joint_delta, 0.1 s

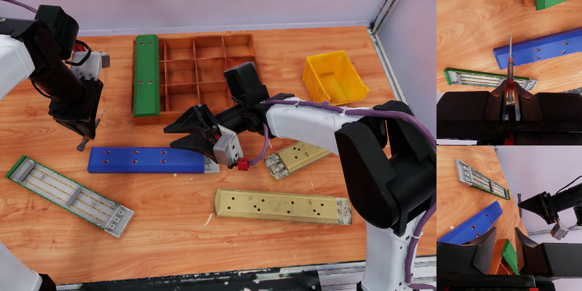R joints 31 121 77 -6 -82 -113, 319 78 131, -43 90 -11, 36 28 89, 35. L joints -6 106 91 -67 5 6, 339 257 126, 12 -11 -99, -21 -97 8, 14. Camera 7 -1 697, 46 -2 -89, -1 -100 2

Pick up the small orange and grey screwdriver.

R527556581586519609501 L463464490437541542486
